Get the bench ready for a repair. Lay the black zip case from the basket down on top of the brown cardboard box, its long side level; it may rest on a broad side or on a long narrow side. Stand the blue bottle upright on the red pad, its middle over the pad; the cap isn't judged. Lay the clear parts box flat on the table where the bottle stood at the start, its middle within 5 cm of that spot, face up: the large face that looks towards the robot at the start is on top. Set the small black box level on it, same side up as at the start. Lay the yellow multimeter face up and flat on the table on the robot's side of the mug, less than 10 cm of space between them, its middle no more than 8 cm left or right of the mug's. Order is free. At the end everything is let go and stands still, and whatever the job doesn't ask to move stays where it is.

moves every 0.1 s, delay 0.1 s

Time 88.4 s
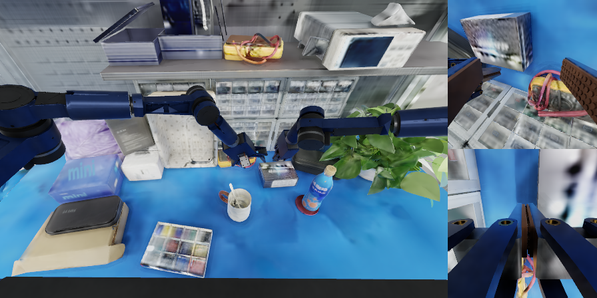C543 R557644390495592538503538408007 L531632368548584526413549506073 E500543

R506489488493514512500 L506505502
R508489484491518516512 L508506503
R511488480489523519511 L509507504
R513488481487525520518 L510508504499500500495
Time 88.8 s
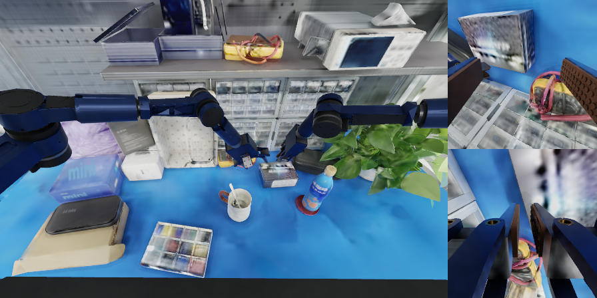C543 R560640382482594528469522407016 L534634370548584526413548506073 E500543

R513489482486526520513 L512509505499500500495
R513493486485527517518 L513509505500500500494
R513497489483526515512 L512509504
R511502493482527514516 L511508504
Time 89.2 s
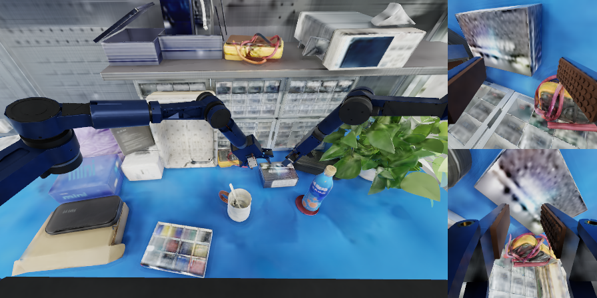C543 R564636375465592517434489426037 L539638372548584525413548506068 E500543

R512505497481528512511 L510507504
R511508499480526510516 L508507503
R510510501480525509511 L507506502
R508509502483521508512 L506504501500500500495
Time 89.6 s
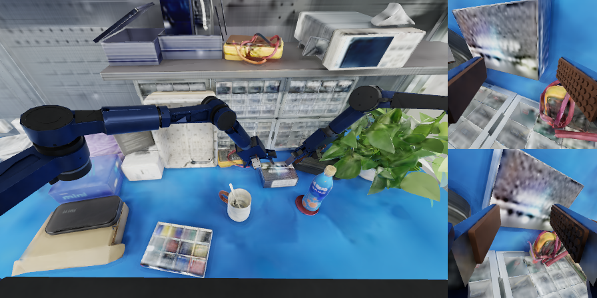C543 R569639375453588506415457470055 L543641374548584525413548506068 E500543

R507508502486517506507 L505504501500501500495
R505506501491511504506 L503503501
R502504500495506502500 L502502500
R501502500497503501500
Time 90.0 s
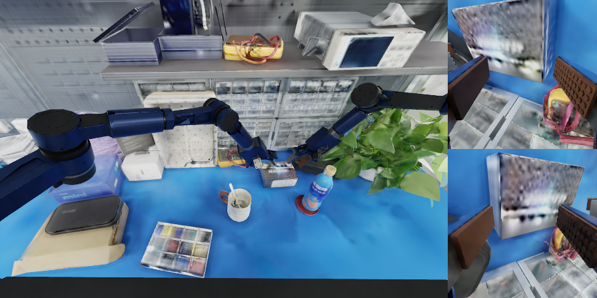C543 R571641376450586503414450487061 L544642374548584525413548506064 E500543

hold
hold
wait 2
R500506497 L501506499
R501511495500502500500 L501512499
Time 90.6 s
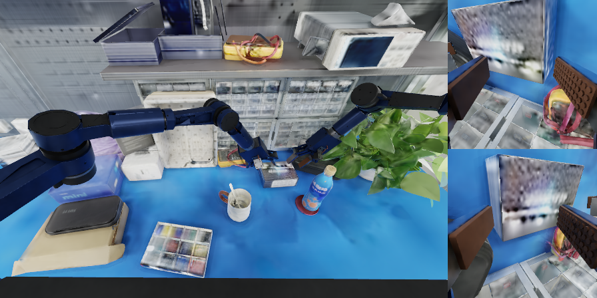C543 R571642376449586502414450489061 L544642374549584525413549506064 E500543

R498517496 L503516499
R495521497 L505519499
R493514498 L508513499
R490507498 L510507499
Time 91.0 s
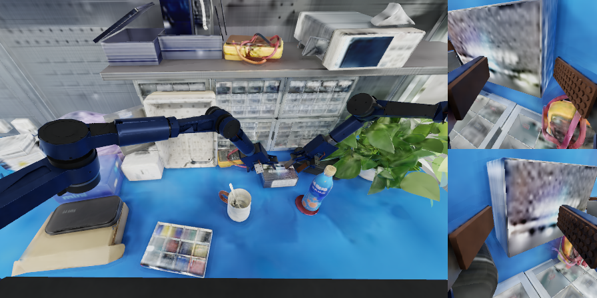C543 R569649374449586503414450491061 L546649374548584525413548506064 E500543

R494502499500500500495 L507502500500501499495
R498501500500500500495 L502501499500501499495
R500500500500500500495 L500501500499500500495
R500500500500500500495 L500500500500500500495
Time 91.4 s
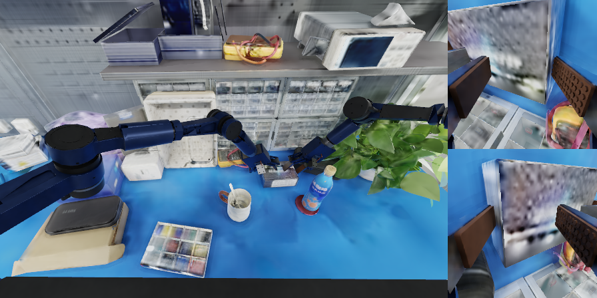C543 R568650374450586503414450491058 L547649375549584524413549507060 E500543

R500500500500500500495 L501500499500500500495
R500500500500500500495 L500500500500500500495
R500500500500500500495 L501500499500500500495
R500500500500500500495 L500500500500500500495
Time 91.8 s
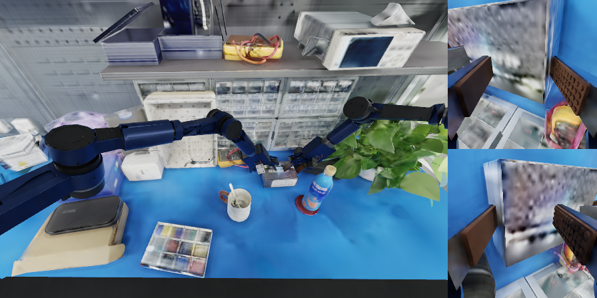C543 R569650374450586503414450491054 L547650375549584525413549507057 E500543

R499500500500500500495 L500500500500500500495
R499500500500500500495 L500500500500500500507
R500500500500500500495
R500500500500500500495
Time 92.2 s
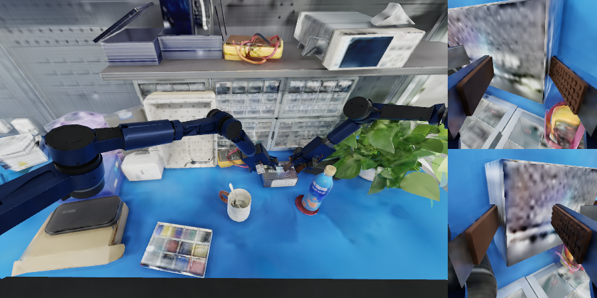C543 R569650374450587503414450491050 L547650375549584525413549507056 E500543

R499500500500500500507
hold
hold
hold
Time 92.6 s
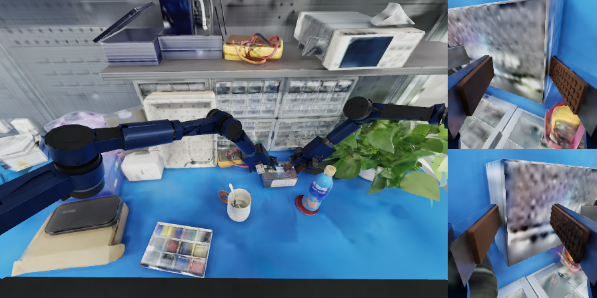C543 R569650374450587503414451491050 L547650375549584525413549506056 E500543

R498494498 L500494498
R497489497 L499489496
R495478495 L496478495
R492470492501500500500 L493469493501500500500
R487459491504500501500 L489458491504500500500
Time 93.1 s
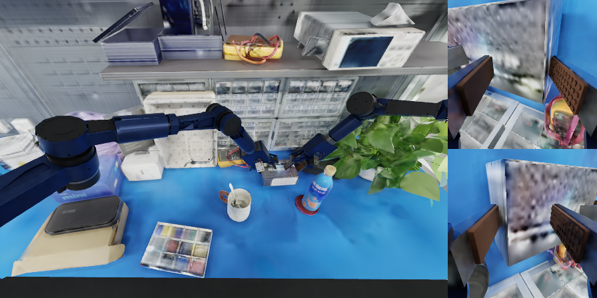C543 R567642372450587503413451491050 L545642372548584525413548506056 E500543

R484452489505499501500 L485452489505500500500
R485454489505499500500 L485453490505500500500
R485459490506500500500 L486457491505500500500
R489471493504500501500 L490470494504501500500
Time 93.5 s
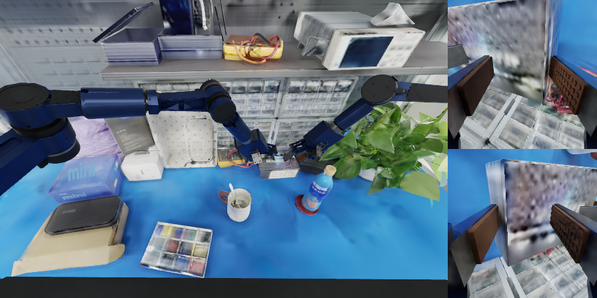C543 R561624367450586509414451487050 L538623368548582531412547509056 E500543

R494482496 L495482497
R497492499 L498492498
R498497500 L500497500
hold
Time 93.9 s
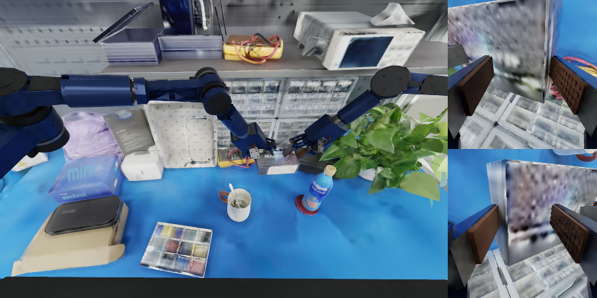C543 R559619366450586510414451486050 L537619367548582532413547511056 E500543

hold
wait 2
R495498497 L497498496
R491496493 L493496493
R482491485 L483490486
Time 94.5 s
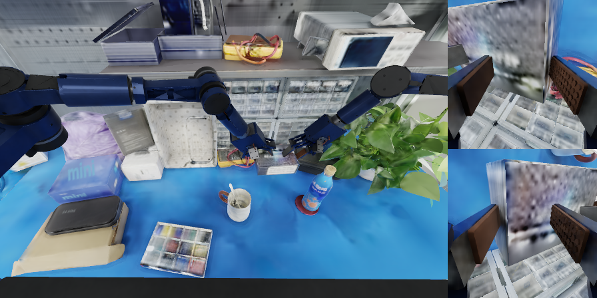C543 R558618365450586510414451487050 L535618366548582532413547511056 E500543

R474486480499500500500 L475486480499500499500
R463481472498500500500 L465481473498500499500
R456477467498499500500 L458477468497500500500
R453477464498499500500 L454476466
